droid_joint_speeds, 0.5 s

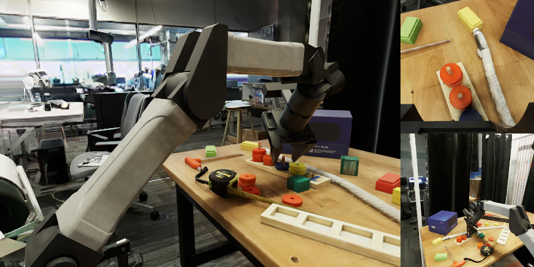R joints 0 137 134 -66 -38 -60, 522 73 38, 28 62 -73, 92 -40 2, 50. Camera 14 -326 234, 54 82 -20, 83 -55 -2

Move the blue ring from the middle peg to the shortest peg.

[0.00, 0.04, 0.03, -0.03, 0.00, 0.00, 0.33]
